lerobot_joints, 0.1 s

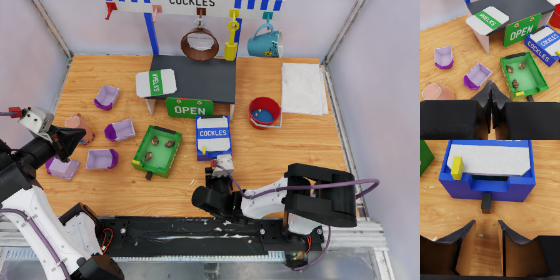R joints 77 91 23 20 63 44, 193 -73 31, 93 11 -35, 11 -99 0, 31. L joints 43 37 46 -46 70 37, 215 294 260, 84 -50 -22, -52 -86 -1, 0. Camera -112 -39 855, 46 -1 -89, 0 -100 2
{"right_j1.pos": 77.5, "right_j2.pos": 90.8, "right_j3.pos": 22.8, "right_j4.pos": 20.2, "right_j5.pos": 63.1, "right_j6.pos": 44.2, "right_grip.pos": 37, "left_j1.pos": 43.3, "left_j2.pos": 37.2, "left_j3.pos": 45.6, "left_j4.pos": -45.9, "left_j5.pos": 70.3, "left_j6.pos": 36.7, "left_grip.pos": 0}

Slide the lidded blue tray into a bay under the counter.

{"right_j1.pos": 77.2, "right_j2.pos": 90.7, "right_j3.pos": 22.9, "right_j4.pos": 20.5, "right_j5.pos": 63.3, "right_j6.pos": 44.0, "right_grip.pos": 37, "left_j1.pos": 43.3, "left_j2.pos": 37.2, "left_j3.pos": 45.6, "left_j4.pos": -45.9, "left_j5.pos": 70.3, "left_j6.pos": 36.7, "left_grip.pos": 0}
